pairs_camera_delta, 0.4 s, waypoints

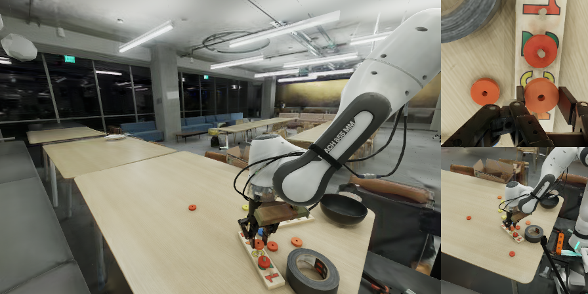R 121 303 564, 0 97 25, -96 7 -27, 36. Camera 488, -1 -97 -25

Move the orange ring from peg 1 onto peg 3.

position x=-1 y=+16 z=+4 rotation rx=-0.3 ry=+0.1 rz=-0.1 grip=-36
